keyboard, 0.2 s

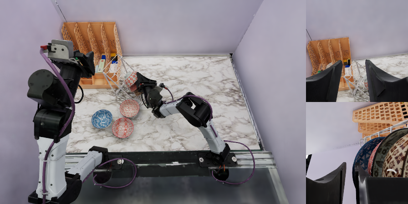R -81 756 608, -24 -14 96, -36 93 5, 18. L -228 403 421, 13 -18 97, 99 2 -13, 44. Camera 941, 0 87 50, 100 0 0

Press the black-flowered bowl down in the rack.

R> d4 f3 s4 k2 q1 l3 z6
